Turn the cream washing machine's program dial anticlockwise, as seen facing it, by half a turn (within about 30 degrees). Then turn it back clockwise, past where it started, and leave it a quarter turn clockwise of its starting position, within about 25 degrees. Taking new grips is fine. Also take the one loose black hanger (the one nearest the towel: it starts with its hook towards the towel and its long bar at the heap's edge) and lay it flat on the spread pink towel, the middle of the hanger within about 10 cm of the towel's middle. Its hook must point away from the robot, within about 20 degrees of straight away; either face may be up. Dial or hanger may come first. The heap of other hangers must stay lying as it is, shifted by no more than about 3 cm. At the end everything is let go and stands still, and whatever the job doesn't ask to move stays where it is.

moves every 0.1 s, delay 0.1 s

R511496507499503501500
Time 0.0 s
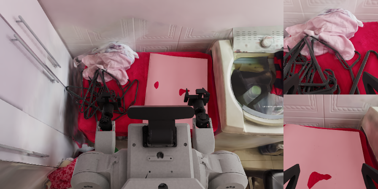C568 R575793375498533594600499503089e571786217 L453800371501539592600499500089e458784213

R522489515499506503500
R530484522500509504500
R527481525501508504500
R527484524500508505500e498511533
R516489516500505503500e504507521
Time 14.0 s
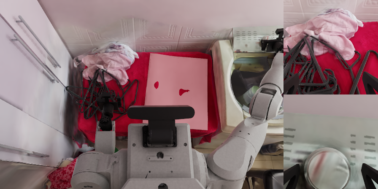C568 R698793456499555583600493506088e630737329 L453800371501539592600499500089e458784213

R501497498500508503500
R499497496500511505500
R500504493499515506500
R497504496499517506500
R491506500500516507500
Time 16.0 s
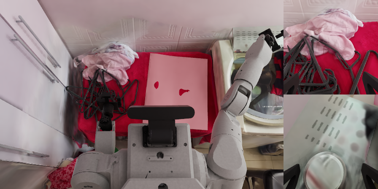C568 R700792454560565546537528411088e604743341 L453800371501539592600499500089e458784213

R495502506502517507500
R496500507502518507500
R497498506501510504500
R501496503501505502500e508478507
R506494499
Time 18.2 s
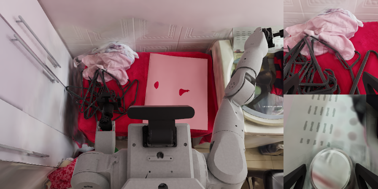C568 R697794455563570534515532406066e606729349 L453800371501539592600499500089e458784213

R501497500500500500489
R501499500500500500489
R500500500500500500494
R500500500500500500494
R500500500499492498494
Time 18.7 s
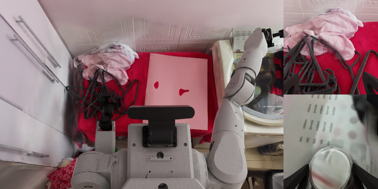C568 R698794455564569534515532407061e605732347 L453800371501539592600499500089e458784213

R500500500499485496505
R502499500500482493500
R501500500500482492505
R501503499499481493500
R500502500499481493500
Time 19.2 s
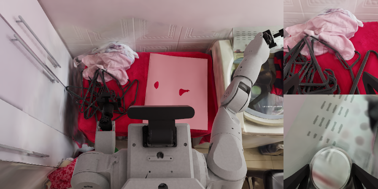C568 R698793456557565550543528414060e605744341 L453800371501539592600499500089e458784213

R500502500499481493500
R501502499499482493500
R501501499500482493500
R502500499500482493500
R503500499499482493500
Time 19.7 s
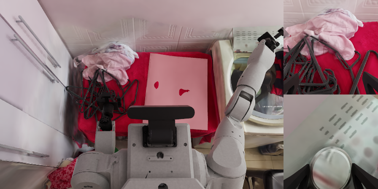C568 R697793456545560566571521433060e611751332 L453800371501539592600499500089e458784213

R503500498499482493500
R503501498499482492500
R503501498499482492500
R504500498499482493500
R504501498499483493500
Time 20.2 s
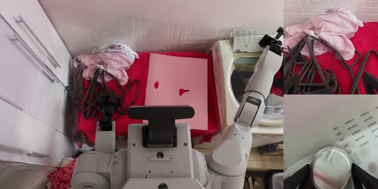C568 R697792457528557577591511460059e620752325 L453800371501539592600499500089e458784213

R504500498500483492500
R504501497499483492500
R504501497499483492500
R505501498499483492500
R505501498499483493505
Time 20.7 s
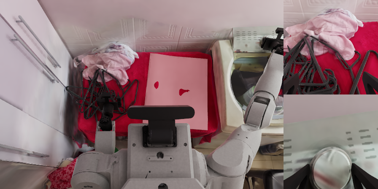C568 R696792457508554583600499491059e628745325 L453800371501539592600499500089e458784213

R505501498499483493500
R505501498499491495531
R505501498499498497531
R502502498500500500521
R500503498
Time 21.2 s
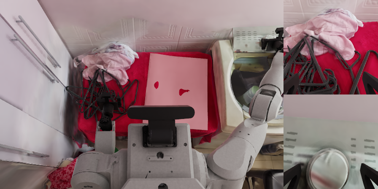C568 R697792457500555584600492505088e630737329 L453800371501539592600499500089e458784213

R499502499
hold
hold
R500497499500507503500
R500494499500513505500
R498497497499511504500
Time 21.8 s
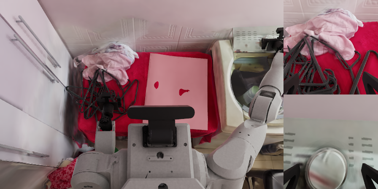C568 R699789457506554584600495496088e630741327 L453800371501539592600499500089e458784213

R495508497499512504500
R496510500499516506500
R492509503500517508500
R491510503500517508500
R491507503501510505500
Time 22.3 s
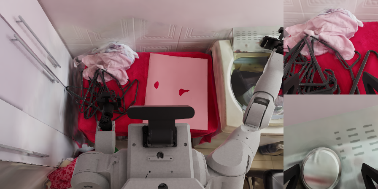C568 R700791456524556579595505468088e626749323 L453800371501539592600499500089e458784213

R491505503500502502500
R495503501
hold
R502499499
R502499499
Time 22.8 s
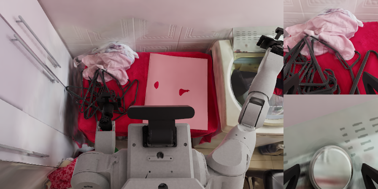C568 R696793457524556579594506466088e623751324 L453800371501539592600499500089e458784213

hold
hold
hold
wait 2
R500500500500500500494
R500500500500500500494
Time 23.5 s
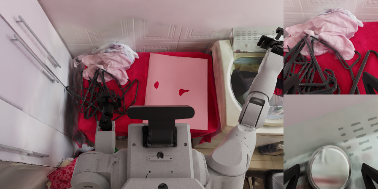C568 R697793456525557579594506466087e623751324 L453800371501539592600499500089e458784213

R499500500500500500489
R499500500500500500489
R500500501500500500489
R500501500500500500489
R500500500500500500489
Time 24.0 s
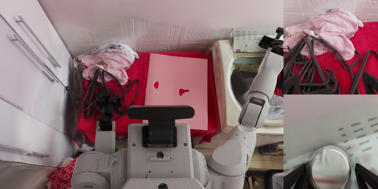C568 R697793456524557579594506466066e623751324 L453800371501539592600499500089e458784213

R499500500500500500489
R500499501500500500489
R501499500500500500494
R501500500500500500494
R500500500500493497494
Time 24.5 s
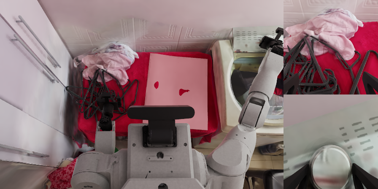C568 R697793457524557579594507467060e624750324 L453800371501539592600499500089e458784213

R500501499500486495505
R501500499500483494500
R503499498499484493500
R503499499499483493500
R503500499499483494500
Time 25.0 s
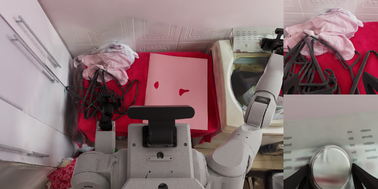C568 R696793457507554584600497494060e628745324 L453800371501539592600499500089e458784213

R504499499499491496500
R505498498
R503499499
hold
hold
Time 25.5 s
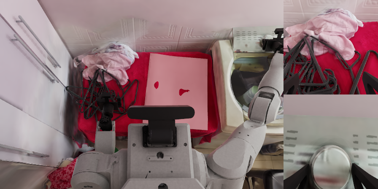C568 R696793457501555583600494502060e630742326 L453800371501539592600499500089e458784213

hold
R501500500500508503500
R501500500500516506500
R501501500501519506500
R500503500501519506505
R500503499500520507500
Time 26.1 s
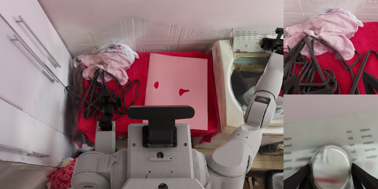C568 R696793456516556581598503479059e626748324 L453800371501539592600499500089e458784213

R500503499500520507500
R499503500500519506500
R499501501501519506500
R499501501501519507500
R498502501501519507500
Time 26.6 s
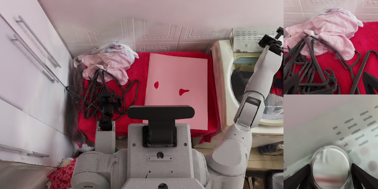C568 R697792456536558573584514447058e617753327 L453800371501539592600499500089e458784213

R498503500501519507500
R498502501502519507500
R498501502502519507500
R498501502501519508500
R498501502502519508505
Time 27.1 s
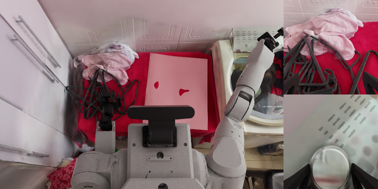C568 R697792456552563558558523422058e607749336 L453800371501539592600499500089e458784213

R498501502502519507500
R498501502502519507500
R498501503502519507500
R498501503503519507500
R499501503503518507500
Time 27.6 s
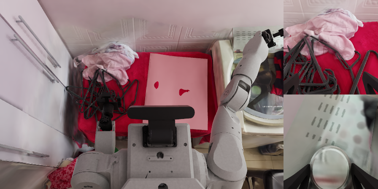C568 R697792455563567538524530408058e603739345 L453800371501539592600499500089e458784213

R499501503502510505532
R499501503502502503532
R500501501501499500522
R498503501500499500505
R498502502
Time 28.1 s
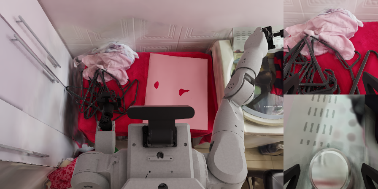C568 R698793455564569533514532406088e605730348 L453800371501539592600499500089e458784213

R498500503
R499498503
R500493501500492498500
R500490499500484495500
R501495496499481493500e490547477
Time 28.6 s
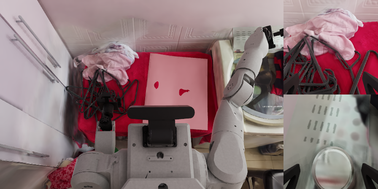C568 R699787457562567541524534409088e605735346 L453800371501539592600499500089e458784213

R497510492496480493500
R496513493496480493500
R500507495498481493500
R505504495498482493500
R510502492497483493500
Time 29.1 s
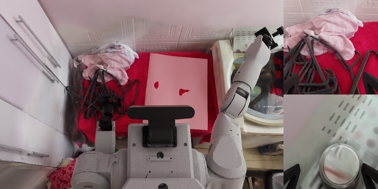C568 R694791457550562560559526423088e605750336 L453800371501539592600499500089e458784213

R510501492497483492500
R507501494498482492500
R505505494498482493500
R507506492497483493500
R509505493498483492500
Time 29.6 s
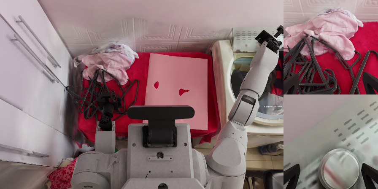C568 R695790457535558574583517447088e615753327 L453800371501539592600499500089e458784213

R509504494498482492500
R510506494498483492500
R511507495498483492500
R509506496499483492500
R509504497499483492500
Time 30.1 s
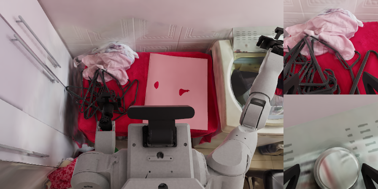C568 R695794456516557581597504478088e625750323 L453800371501539592600499500089e458784213

R508498499500491495500
R509496499
R504498500
R502501499
hold
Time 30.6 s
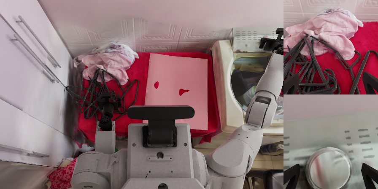C568 R697792456512556582599500486088e628746323 L453800371501539592600499500089e458784213

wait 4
R499500501
R498500501
R498500501500499500494
R498500500500499500494
R498500500500500500489
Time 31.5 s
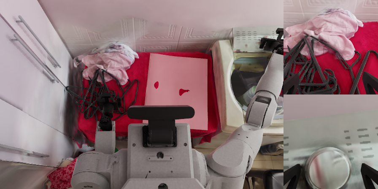C568 R697793456512556582599500486083e628746324 L453800371501539592600499500089e458784213

R499501500500500500489
R499500500500500500489
R499501500500500500489
R500501500500500500489
R500502500500500500489
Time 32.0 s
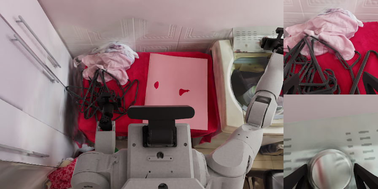C568 R697792457511555583599500487064e628746324 L453800371501539592600499500089e458784213

R501501500500500500489
R501501499500500500494
R501501499500501500494
R501501499500508502494
R501501499500516505505
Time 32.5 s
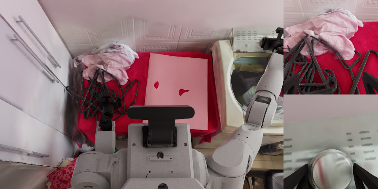C568 R697792457513555582599502483063e627747324 L453800371501539592600499500089e458784213

R501502500500519506500
R499502500500519506500
R498503501501519506500
R499502500501519506505
R497502501501518506500
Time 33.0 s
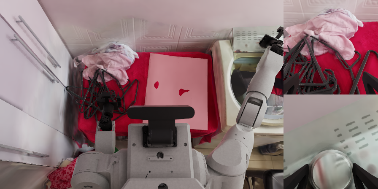C568 R697792456533557575587513452062e619752326 L453800371501539592600499500089e458784213

R498502501501519507500
R497502501501519507500
R497502502501519507500
R496503502501518507500
R496502503502518508500
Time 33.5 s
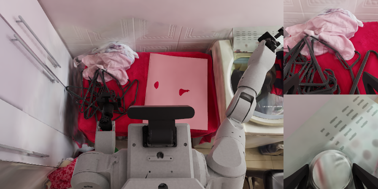C568 R698792456551561561563522425062e609751334 L453800371501539592600499500089e458784213

R496502503502518508500
R496502503502518508500
R495503504503518507500
R495503504503518507500
R496502504503518507505
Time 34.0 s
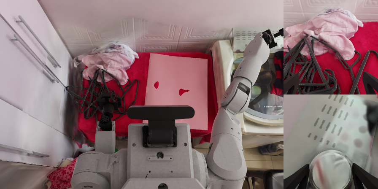C568 R698792455563566542531528409061e604741343 L453800371501539592600499500089e458784213

R495502504503517508500
R495502505502509506529
R495502506502501504529
R499502502501499501520
hold
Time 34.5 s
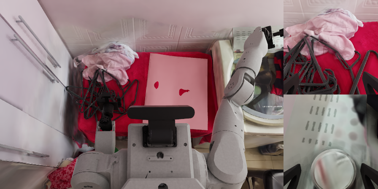C568 R698792456564569534515532406088e605730349 L453800371501539592600499500089e458784213

hold
hold
hold
R501496499500493498500
R500492498499485495500
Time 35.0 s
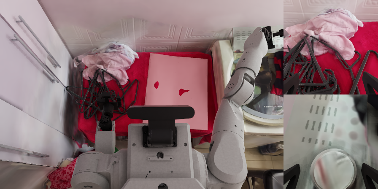C568 R697791456562569536518532407088e605734347 L453800371501539592600499500089e458784213

R500495495498481493500
R498504495498481493500
R499506496498482493500
R502502496498482493500
R506499495498482493500
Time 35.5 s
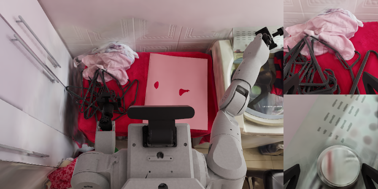C568 R694792457553564555552527419088e604748338 L453800371501539592600499500089e458784213

R509497496499482492500
R509497496498483492500
R507499495498483492500
R506499495498483492500
R507499494498483492500
